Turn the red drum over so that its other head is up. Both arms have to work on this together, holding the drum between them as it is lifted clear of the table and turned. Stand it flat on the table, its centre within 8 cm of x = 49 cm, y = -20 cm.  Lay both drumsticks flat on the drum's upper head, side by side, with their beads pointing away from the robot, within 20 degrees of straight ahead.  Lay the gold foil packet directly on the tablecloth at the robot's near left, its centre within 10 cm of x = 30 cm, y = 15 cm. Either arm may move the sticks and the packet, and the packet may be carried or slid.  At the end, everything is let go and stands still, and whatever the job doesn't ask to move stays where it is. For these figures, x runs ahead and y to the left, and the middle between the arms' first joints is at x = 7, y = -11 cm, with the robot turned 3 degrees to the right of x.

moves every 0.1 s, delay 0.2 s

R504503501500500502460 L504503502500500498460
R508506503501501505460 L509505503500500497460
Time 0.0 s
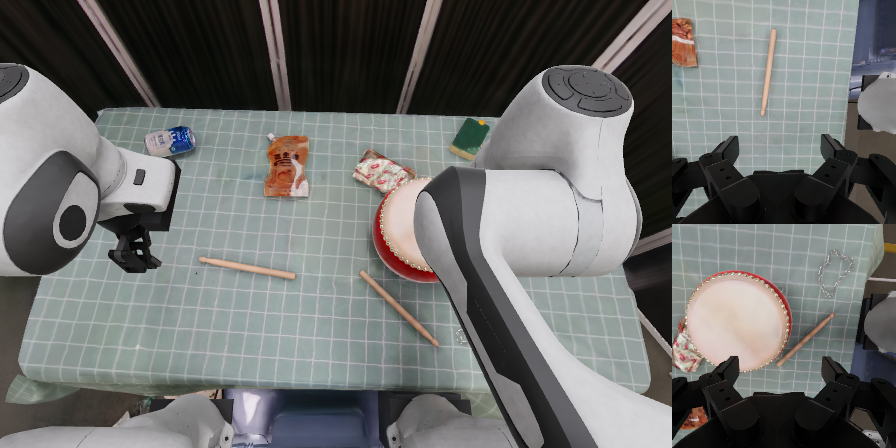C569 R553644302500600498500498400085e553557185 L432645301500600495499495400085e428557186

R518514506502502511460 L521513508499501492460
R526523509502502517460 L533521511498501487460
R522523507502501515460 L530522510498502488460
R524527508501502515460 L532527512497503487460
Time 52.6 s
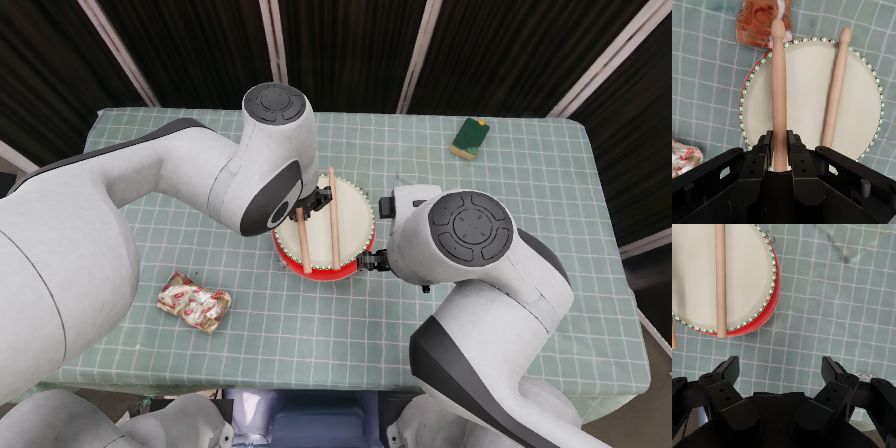C569 R530657294498599517600501506085e609577194 L488669322500600500599500513014e434550231

L515517511500505500490
R501498501 L514514511500504499490
R502498502 L512510510
R502498502 L510509509
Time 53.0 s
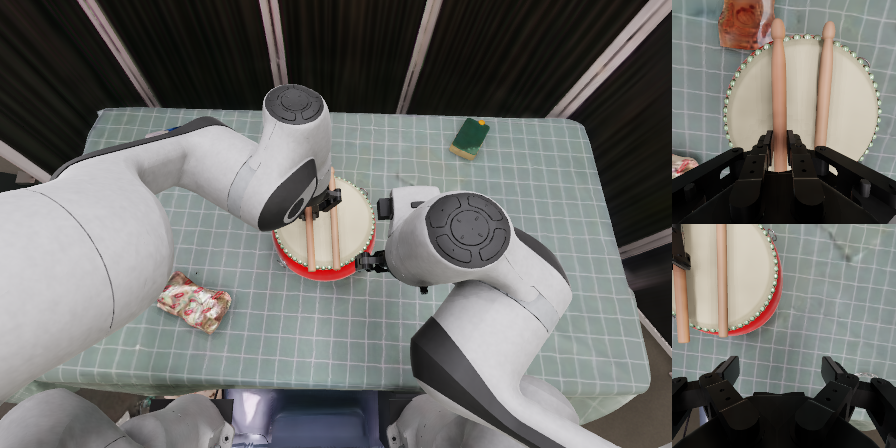C569 R529658293498599517600501506085e611578195 L491673323499600499600501507014e437551235

R502499502 L508509508
R501499502e505503505 L507510507
Re505503505 L507511506
L507509506
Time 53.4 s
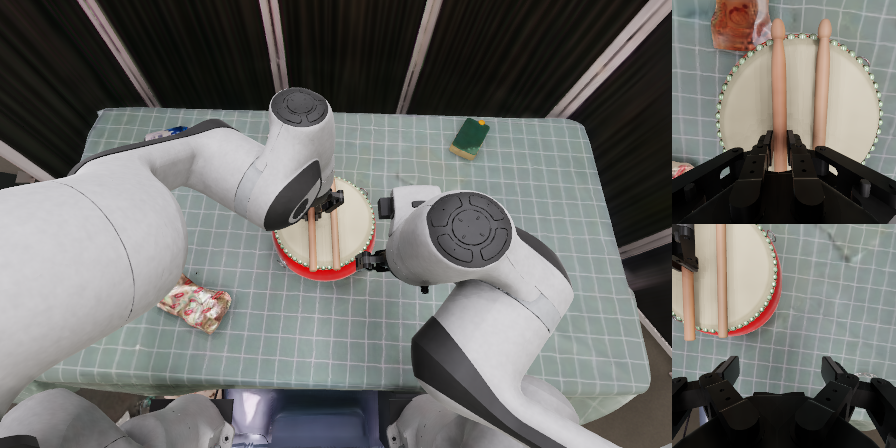C569 R530657294498599517600501505085e611578195 L492676324499600499600501505014e439552237

R498500499 L506507505
L506505505
L506503505
L506502505
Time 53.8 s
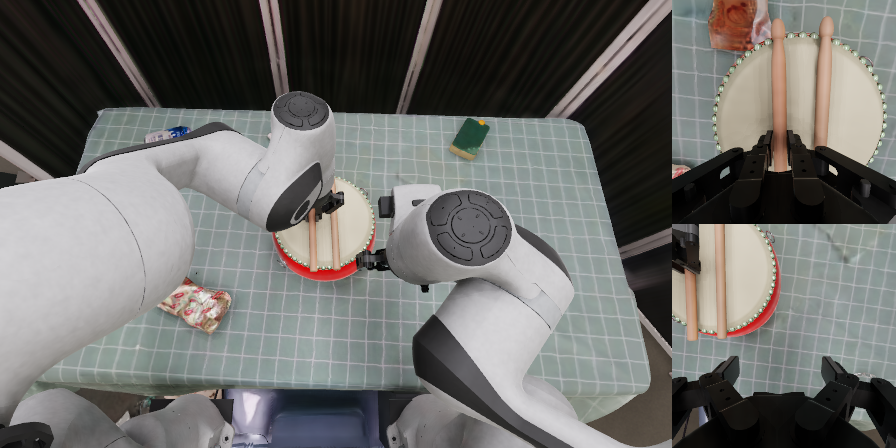C569 R530657294498599517600501505085e612579196 L492677324499600499600501505014e440552238

L506502505
L505502504
L503502504
L502501503
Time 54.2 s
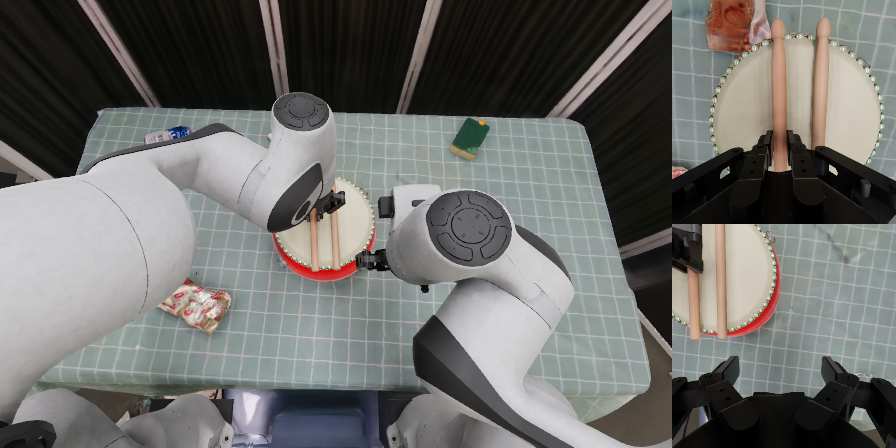C569 R530657294498599517600501505085e612579196 L493678324500600499600500505014e440552239

L500500503
L499499502
hold
hold
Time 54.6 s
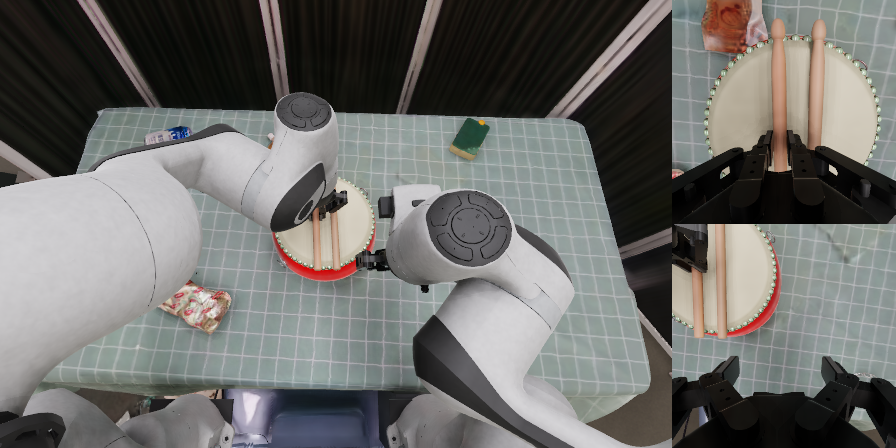C569 R530657294498599517600501505085e612579196 L493678325500600500600500505014e441553240

hold
hold
hold
L500500499500500500514
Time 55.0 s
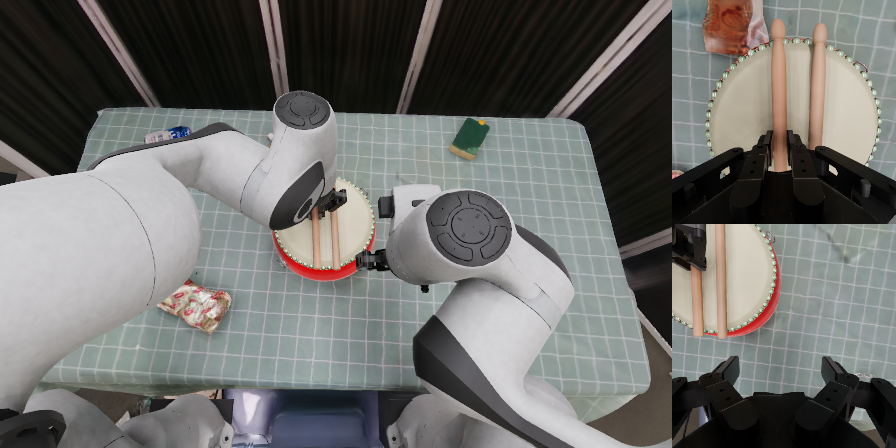C569 R530657294498599517600501505085e612579196 L493678326500600500600500505014e441553240

L500500499500500500511
L500500499500500500511
hold
hold
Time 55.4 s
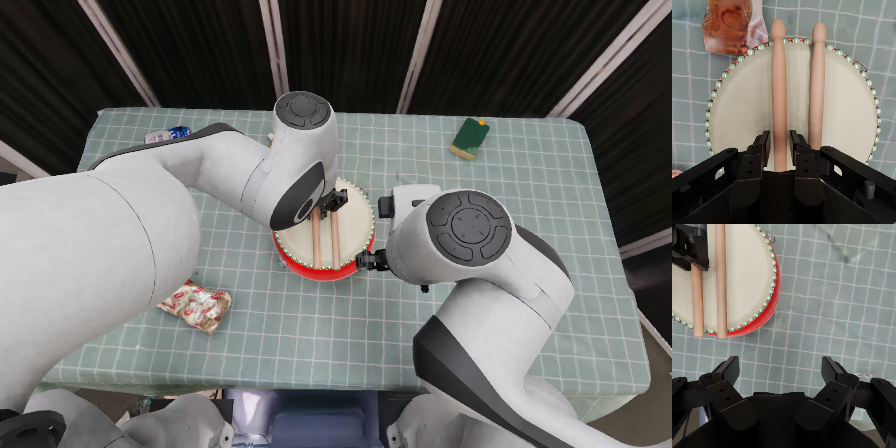C569 R530657294498599517600501505085e612579196 L493678325500600500600500505023e441553240

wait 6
L499493499
L499487499
L499468499
L499450499
L498435498
L497427497
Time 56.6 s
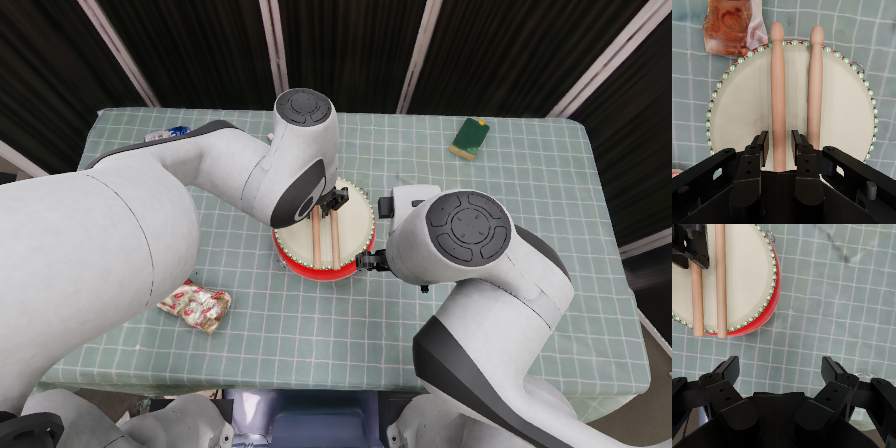C569 R530657294498599517600501505085e612579196 L494676326500600499600500505025e440552239

L496439496501500500540
L495454496500500501540
L494474496500500501540
L494489497500499502540
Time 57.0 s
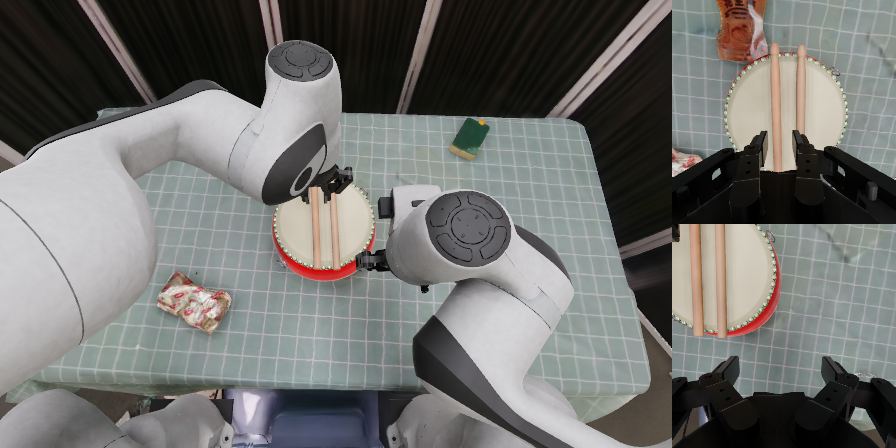C569 R530657294498599517600501505085e612579196 L495658326501600499600499505033e436551232

L494496498500499502534
L494497498500499502523
L494497498500499502512
L494497498
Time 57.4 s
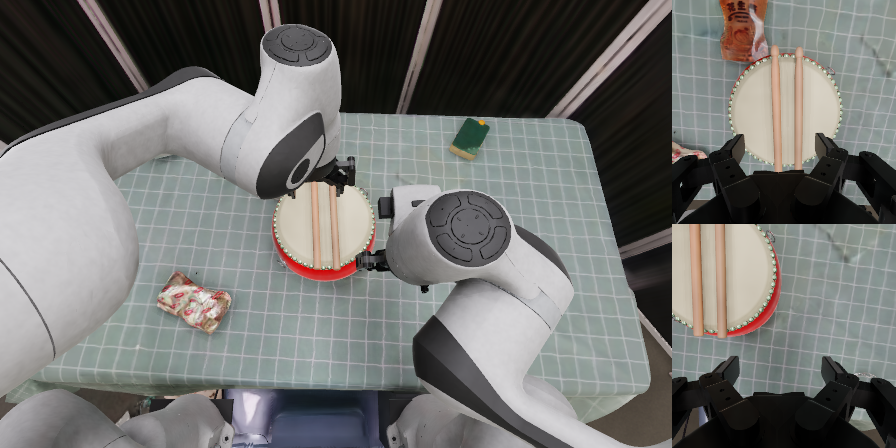C569 R530657294498599517600501505085e612579196 L495654326502600500600498505084e434550230

L495497499
L496497499
L497496500
L498496500
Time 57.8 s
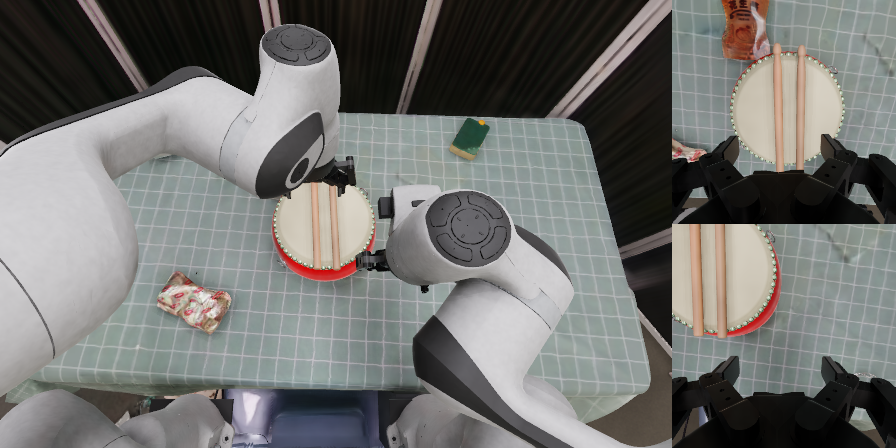C569 R530657294498599517600501505085e612579196 L494654325501600499600499505085e434550230

L499497500
hold
hold
hold
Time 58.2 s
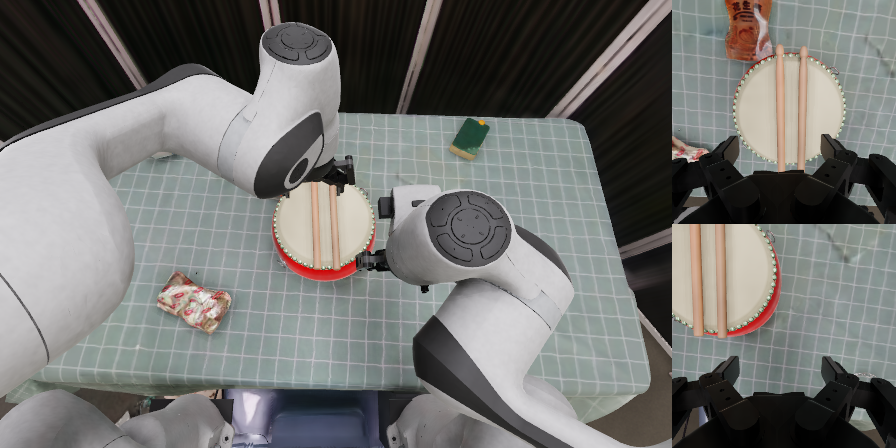C569 R530657294498599517600501505085e612579196 L493653325500600500600500505085e434550229

hold
hold
hold
hold
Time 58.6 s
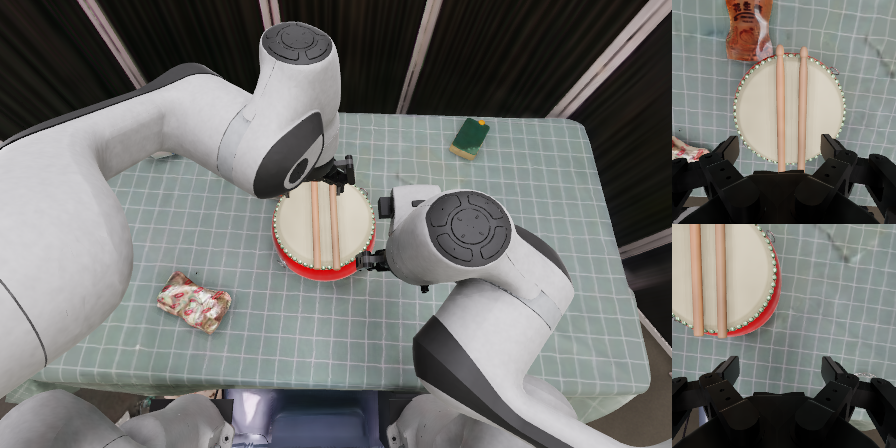C569 R530657294498599517600501505085e612579196 L493653325500600500600500505085e434550229

hold
hold
hold
hold
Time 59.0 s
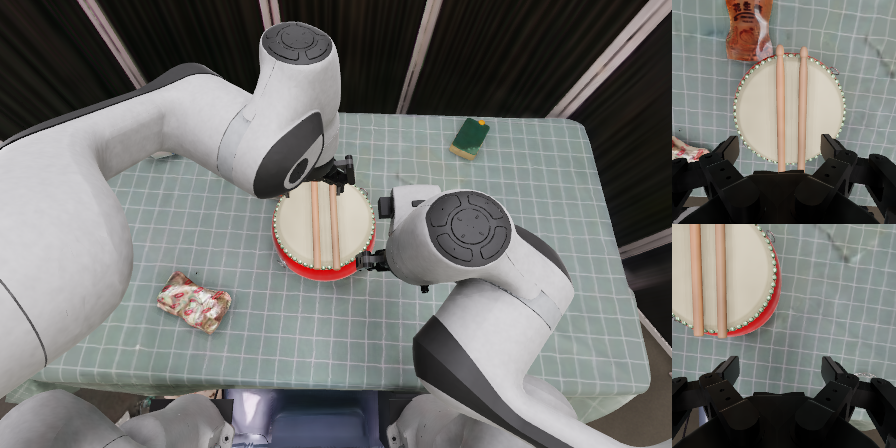C569 R530657294498599517600501505085e612579196 L493653325500600500600500505085e434550229

hold
hold
hold
hold
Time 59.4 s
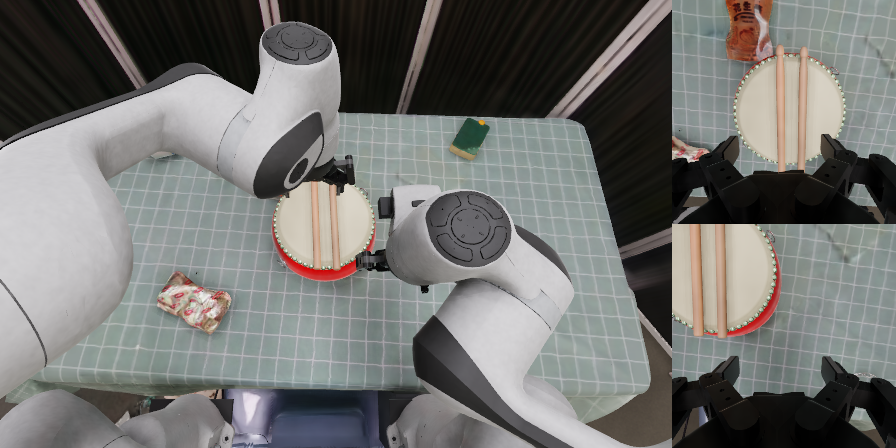C569 R530657294498599517600501505085e612579196 L493653325500600500600500505085e434550229

done
